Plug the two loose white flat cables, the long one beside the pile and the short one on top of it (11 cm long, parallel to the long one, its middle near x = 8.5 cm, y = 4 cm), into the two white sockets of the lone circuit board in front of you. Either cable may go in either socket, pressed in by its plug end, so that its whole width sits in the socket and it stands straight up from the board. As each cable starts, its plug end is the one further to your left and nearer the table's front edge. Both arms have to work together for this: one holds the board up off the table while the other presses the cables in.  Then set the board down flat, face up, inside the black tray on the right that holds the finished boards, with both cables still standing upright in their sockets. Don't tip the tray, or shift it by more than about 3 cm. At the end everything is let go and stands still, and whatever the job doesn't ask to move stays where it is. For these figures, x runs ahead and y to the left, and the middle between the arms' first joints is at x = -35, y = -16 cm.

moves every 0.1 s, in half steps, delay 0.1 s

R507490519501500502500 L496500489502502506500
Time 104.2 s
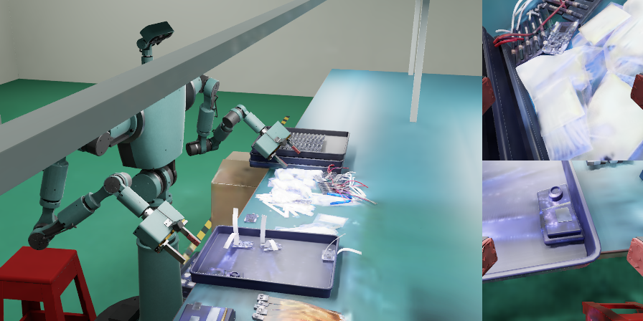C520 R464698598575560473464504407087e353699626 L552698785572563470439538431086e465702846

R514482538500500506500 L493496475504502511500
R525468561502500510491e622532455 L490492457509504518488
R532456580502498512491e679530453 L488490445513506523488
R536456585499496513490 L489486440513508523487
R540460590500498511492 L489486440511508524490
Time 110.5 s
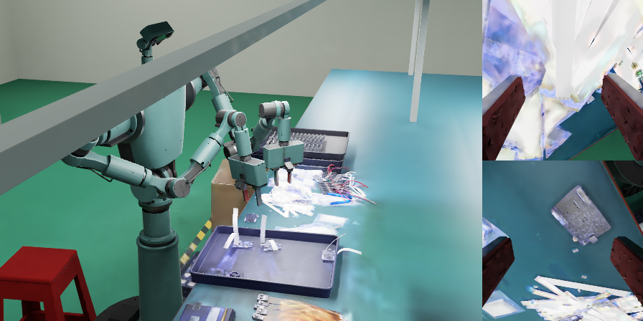C520 R509699685516599497446511583064e449673656 L538705739500600501412500453047e506682783

R501506508507544502500e507494495
R501506508509544501500e504496494
R500506506507546502500e504496494
R500506506507546502500e507494495
R500506506507544502500e504496494
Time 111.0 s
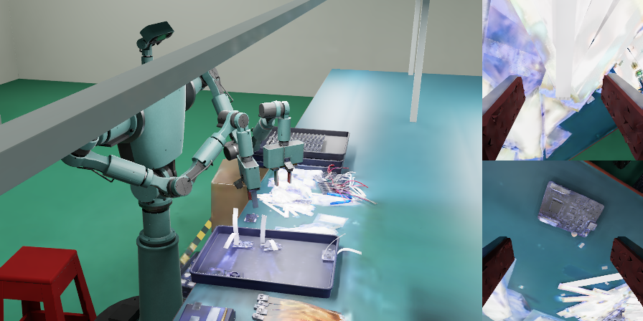C520 R509701687513599497487505599064e450672654 L538705739500600501412500453047e506682783

R500506506505544502500e506494493
R500506506505544502500e506494493
R500506504507544502500e504496494
R500506504507544502500e502498495
R500506504505542502500e505496496
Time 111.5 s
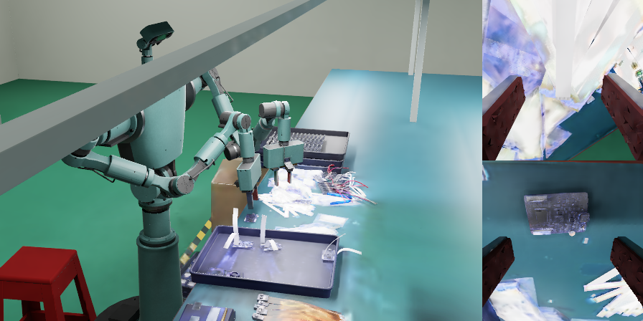C520 R509702688510599498529499596064e452670653 L538705739500600501412500453047e506682783

R500506504503542503500e505494496
R500506504503542503500e504494494
R500506504504540500500e504496492
R500506504504540500500e502498493
R499506503503540503500e503496497
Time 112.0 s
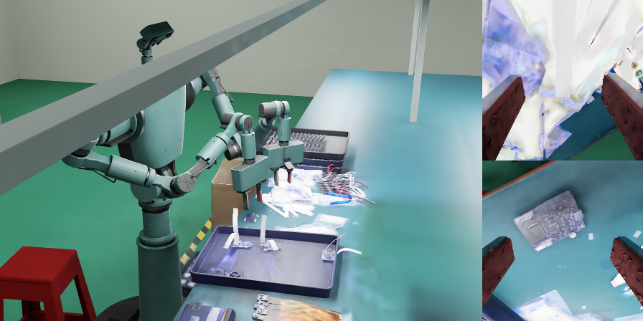C520 R509704689508600498565496576064e453669652 L538705739500600501412500453047e506682783

R499506503503538503500e505496496
R499506503503538503500e504496494
R499506503503538503500e504496494
R499506503503536501500e502498495
R499504503503534501500e502498495
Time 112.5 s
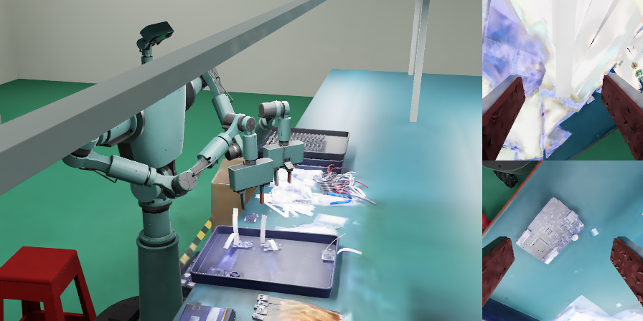C520 R509705690505600499588496547064e454667651 L538705739500600501412500453047e506682783

R499504503503532503500e503496497
R498504501501530502500e503496497
R498504501501530502500e503496497
R499504503503528501500e503498497
R499504503503526501500e503498497
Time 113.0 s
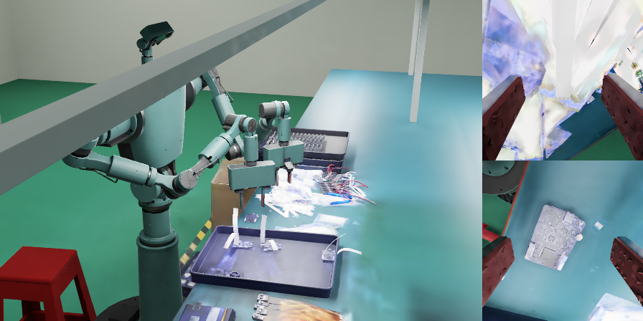C520 R508706691503600499598497519064e455666650 L538705739500600501412500453047e506682783

R498504501501526502500e503496497
R500504500501524502500e504496499
R501504502501520502500e502496499
R499502503501520502500e502498499
R498502501501518502500e501498497
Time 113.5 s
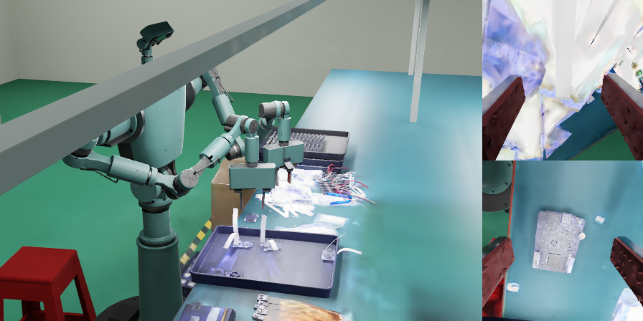C520 R508707691501600499600499497064e456666649 L538705739500600501412500453047e506682783

R498502501501516502500e501500497
R499502503501514502500e501500497
R500502500502510499500e501500497
R500502500502508499500e499502496
R500502500501506502500e500498500
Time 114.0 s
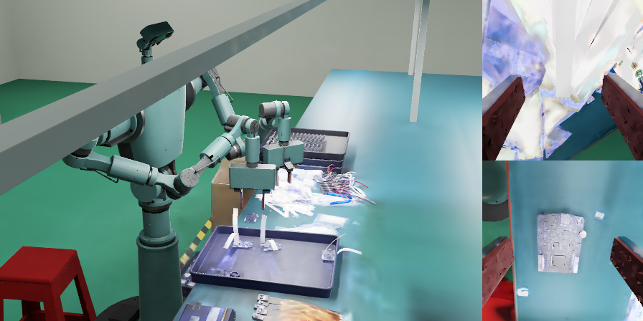C520 R508707691501600500599499484064e456665649 L538705739500600501412500453047e506682783

Re500498500
Re500500500
hold
hold
hold
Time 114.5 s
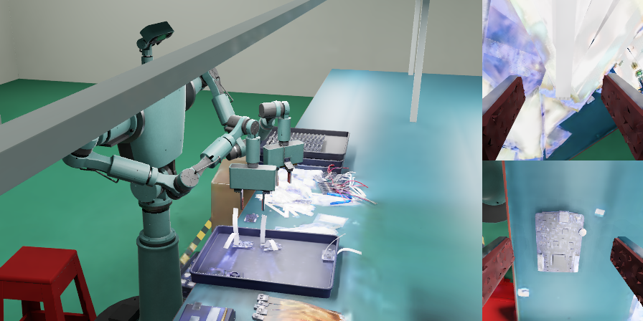C520 R508708690500600499599500483064e456665649 L538705739500600501412500453047e506682783

hold
R500506504500504500489
R498512507500504500489
R498512507500502500495
R500510506e488512524
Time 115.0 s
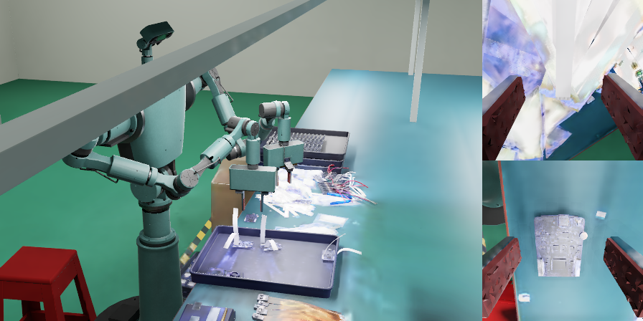C520 R508710691500600499598500481054e455666650 L538705739500600501412500453047e506682783

R500510506500502500500e484514527
R496510508
R498508505500502500500
R500508504
R501506502
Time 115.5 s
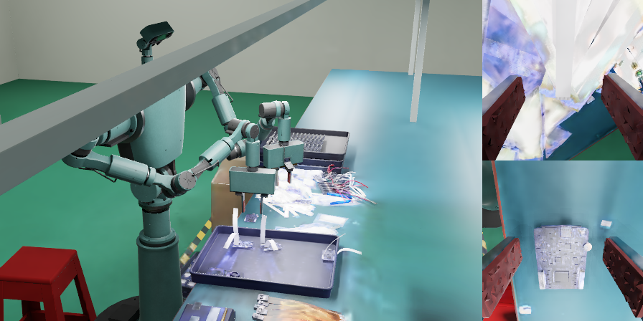C520 R508712692500600499598500479053e453668653 L538705739500600501412500453047e506682783

R500506500e489508517
R500506500e486510520
R499506503
R499506503
R500506500
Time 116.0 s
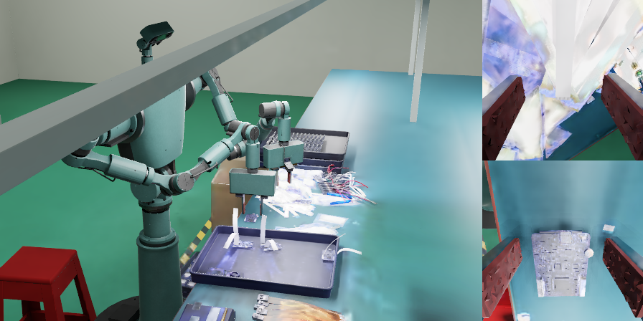C520 R508713693500600499598500478053e452669656 L538705739500600501412500453047e506682783

R500506500
R501506502
R500504500e492506514
R500502500e490506514
R499504503
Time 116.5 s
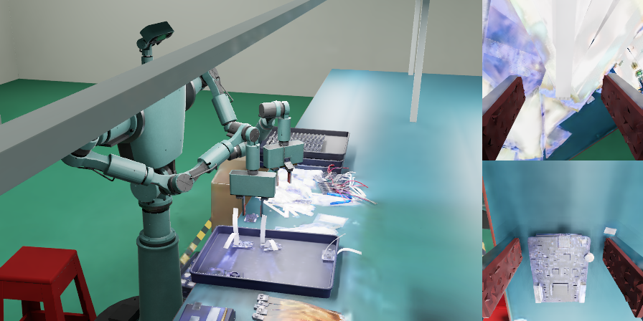C520 R509715693500600499598499479053e451670657 L538705739500600501412500453047e506682783

R498506501
R500506500
R500504500
R500502500500502500460
R500500500500502500460
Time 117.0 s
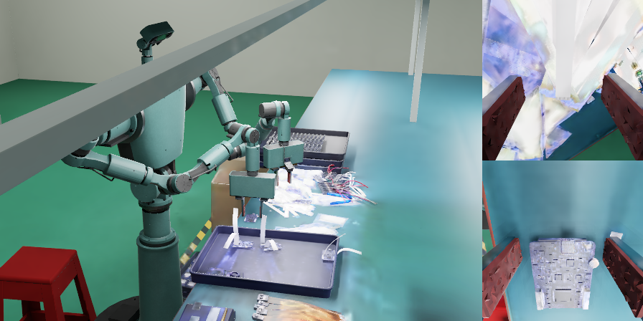C520 R508716693500600499598500478047e450671658 L538705739500600501412500453047e506682783

R500500500500500500460
R500500500500500500461
R500500500500500500461
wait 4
R500490500500496500490
R500480500500492500490
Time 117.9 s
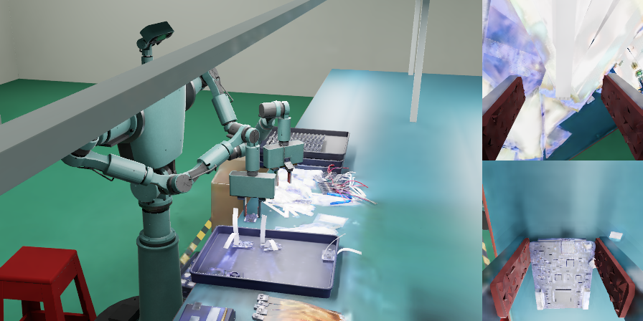C520 R508716693500600499598500479040e450670658 L538705739500600501412500453047e506682783

R498474494500480500490
R497470491500468500490
R498478488500454500490
R497488486500444500490
R496492484500444500490
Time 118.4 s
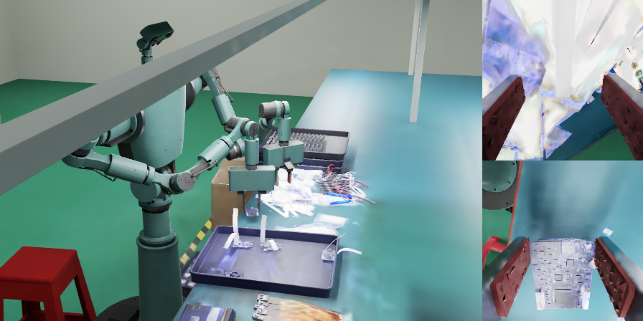C520 R507709692500600500599500510040e452669655 L538705739500600501412500453047e506682783

R494492483500444500490
R494492483500444500490 L499518498500504500472
R496492482500444500490 L501536497500508500472
R495492481500444500490 L500534500501504502486e501510521
R495490481500444500490e501504485 L498524501
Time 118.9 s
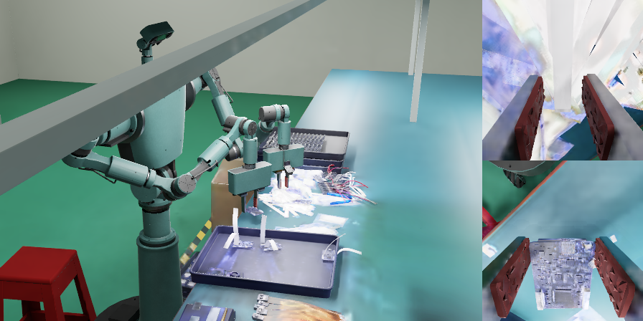C520 R506707687500600500575500566040e454669648 L538710738500600500410500456021e506684784

R496490482500444500490e500504487 L500512500
R494492485500444500490
R496492482500444500490
R495492481500444500490
R495492481500444500490
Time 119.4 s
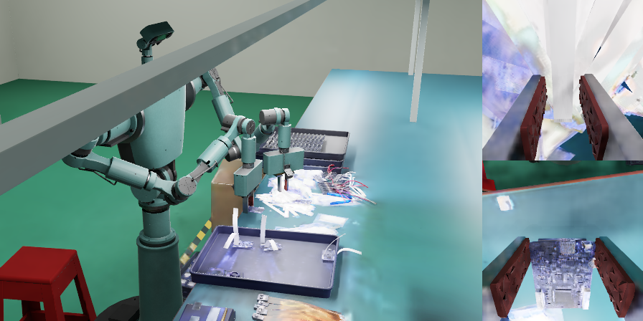C520 R505705683500600500533500594040e455669643 L538711738500600500410500456019e506684786

R495490481500444500490
R494490483499444498490
R496492482499444498490e499502485
R496492482500444500490e498504488
R494492483500444500490
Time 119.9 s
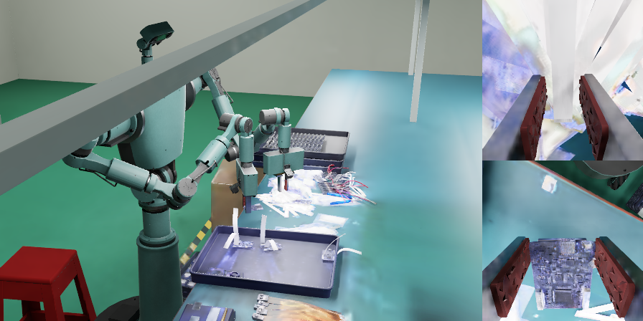C520 R503702678501600499478501597040e456668636 L538711738500600500410500456019e506684786

R496502489500458500490
R499510496500472500490
R499506498500486500490
Re496504508
Re497504510
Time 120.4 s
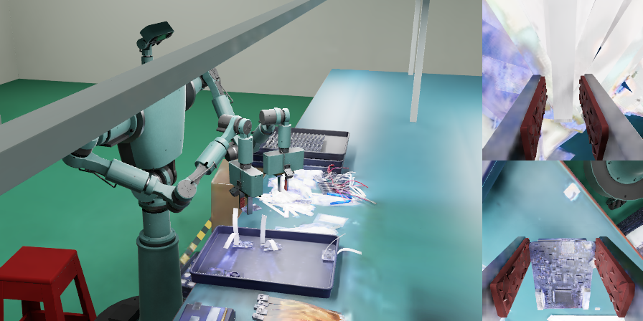C520 R503703675501600499451501587040e456668633 L538711738500600500410500456019e506684786

hold
hold
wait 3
L499504503
L499508503
L499508503
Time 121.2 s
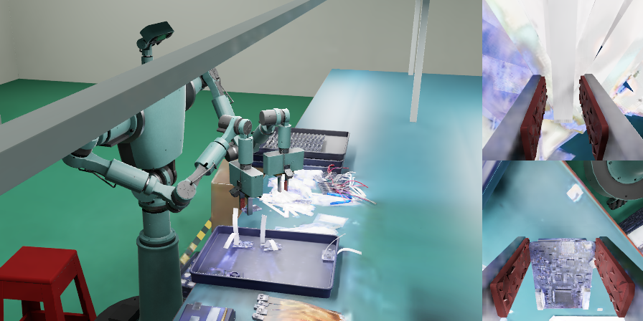C520 R503703675501600499451501587040e456669634 L538712738500600500410500456019e506685786

L499508503
L499506503
hold
L500500500500498500491
L500500500500498500491
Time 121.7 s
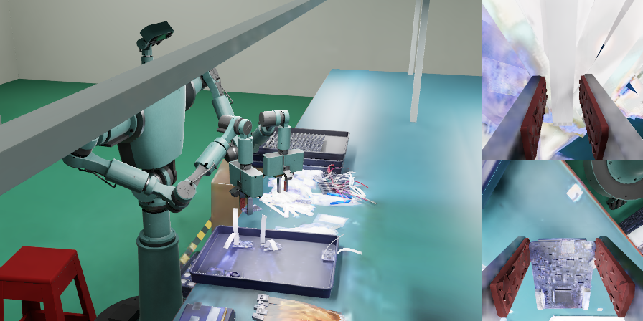C520 R503703675501600499451501587040e456669634 L537713738500600500410499456017e505685787

hold
hold
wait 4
L500488500
L499478498
L500474500
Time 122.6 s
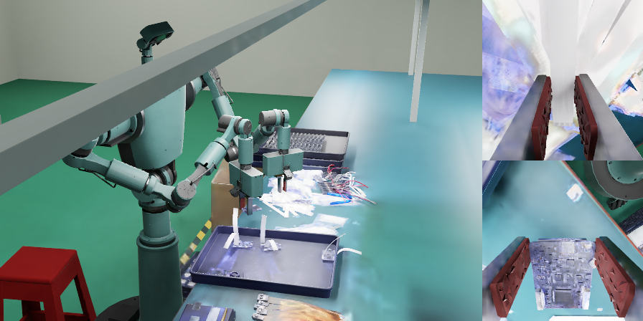C520 R503703675501600499451501587040e456669634 L537712739500600501410500455013e505685787

L502472499
L501484497
L500496500
hold
hold
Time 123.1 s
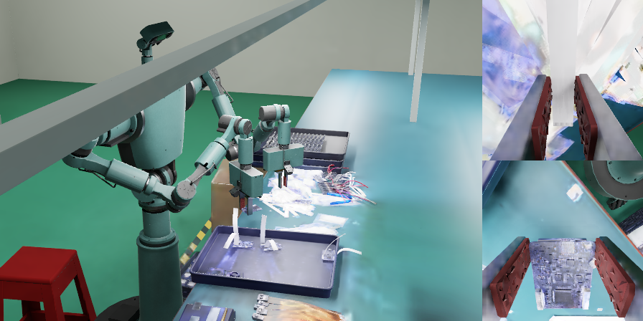C520 R503703675501600499451501587041e456669634 L538708739500600501411500455013e506684785

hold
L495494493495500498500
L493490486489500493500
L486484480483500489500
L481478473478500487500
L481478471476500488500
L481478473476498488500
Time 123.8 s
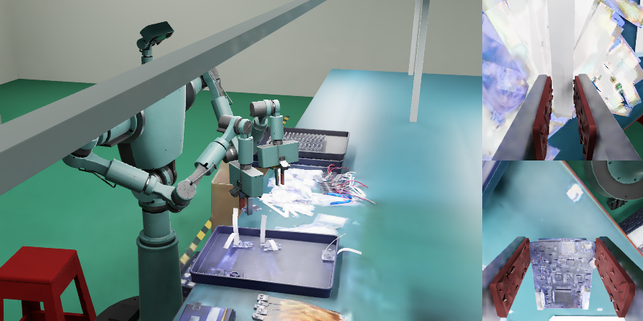C520 R503703675501600499451501587041e456669634 L534703734508599486411501455012e503687786

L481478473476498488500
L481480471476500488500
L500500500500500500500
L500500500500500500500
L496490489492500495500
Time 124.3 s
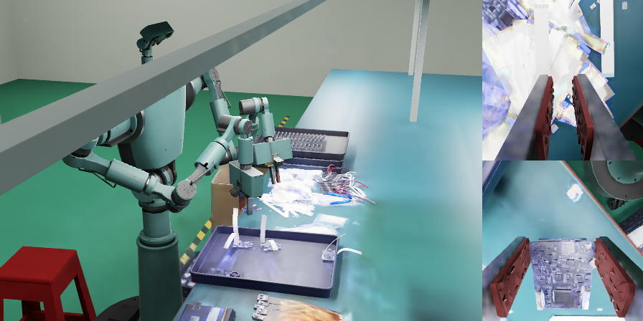C520 R503703675501600499451501587041e456669634 L531700729516595472411501454011e499690787

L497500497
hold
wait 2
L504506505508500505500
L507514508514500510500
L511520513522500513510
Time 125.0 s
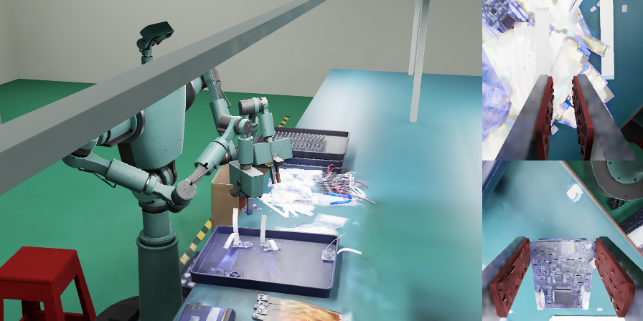C520 R503703675501600499451501587041e456669634 L531700729515595474411501454011e499690786

L513526519532500516510
L515526518532500518510
L514528516530500519507
L510526509516500509500
L505524502
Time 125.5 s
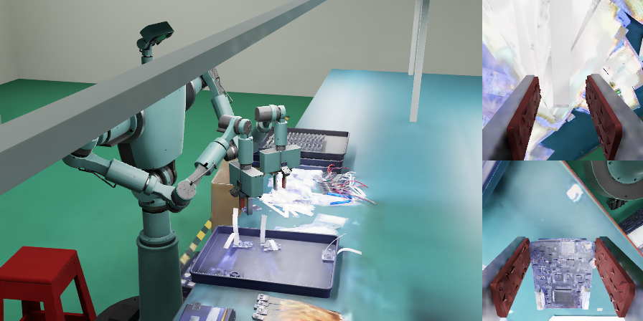C520 R503703675501600499451501587041e456669634 L535708733500600499411500454027e505683781

L500514500
hold
hold
hold
L500504500500500500492
L500506500500500500492
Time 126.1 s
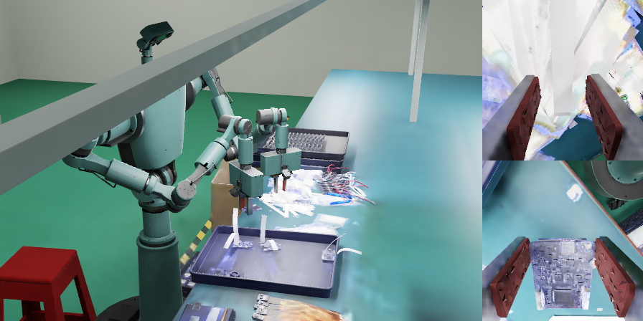C520 R503703675501600499451501587041e456669634 L535710733500600500411499454025e505683782

L500506500
L502506499
L502506499
L500504500
L500504500
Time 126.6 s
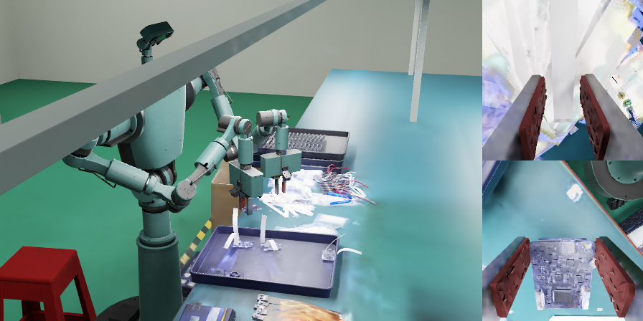C520 R503703675501600499451501587041e456669634 L535711733500600500411499454020e504684782

L500506500
L500506500
L501506502
L500506500
L500506500
